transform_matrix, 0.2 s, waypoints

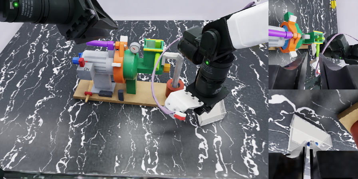R 249 -181 30, -3 1 -100, 76 65 -2, 8. L 268 76 264, 74 -50 -45, -6 -72 69, 25. Camera -104 -8 483, 67 5 -74, 6 -100 -2
right matrix: -0.649 0.760 -0.035 0.249 0.760 0.650 0.009 -0.181 0.029 -0.021 -0.999 0.030; gripper: 0.008
left matrix: 0.669 -0.063 0.741 0.268 0.485 -0.718 -0.498 0.076 0.564 0.693 -0.450 0.264; gripper: 0.025

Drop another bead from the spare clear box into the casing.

right matrix: -0.642 0.767 0.001 0.251 0.767 0.642 -0.003 -0.185 -0.003 -0.001 -1.000 0.044; gripper: 0.000
left matrix: 0.669 -0.064 0.741 0.267 0.485 -0.718 -0.499 0.076 0.564 0.693 -0.449 0.264; gripper: 0.024
